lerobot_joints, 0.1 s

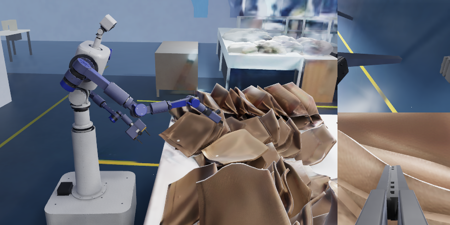R joints -17 88 60 -49 21 41 3, 890 -137 166, 75 25 -61, 32 -95 1, 0. L joints 85 86 -54 -84 46 33 4, 375 256 -129, 68 -12 -72, -70 -40 -59, 82. Base. Camera 519 -2032 923, 2 94 -34, 100 -2 0
{"right_j1.pos": -17.2, "right_j2.pos": 87.7, "right_j3.pos": 59.9, "right_j4.pos": -48.8, "right_j5.pos": 21.3, "right_j6.pos": 41.2, "right_j7.pos": 2.9, "right_grip.pos": 0, "left_j1.pos": 85.1, "left_j2.pos": 85.9, "left_j3.pos": -53.6, "left_j4.pos": -83.7, "left_j5.pos": 46.2, "left_j6.pos": 32.9, "left_j7.pos": 3.7, "left_grip.pos": 100, "forward.pos": 0.0, "left.pos": 0.0, "turn_left.pos": 0.0}

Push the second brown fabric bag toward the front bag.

{"right_j1.pos": -18.2, "right_j2.pos": 87.3, "right_j3.pos": 59.6, "right_j4.pos": -50.6, "right_j5.pos": 20.7, "right_j6.pos": 41.9, "right_j7.pos": 4.1, "right_grip.pos": 0, "left_j1.pos": 85.2, "left_j2.pos": 85.4, "left_j3.pos": -52.1, "left_j4.pos": -83.7, "left_j5.pos": 47.3, "left_j6.pos": 32.9, "left_j7.pos": 5.5, "left_grip.pos": 100, "forward.pos": 0.0, "left.pos": 0.0, "turn_left.pos": 0.0}
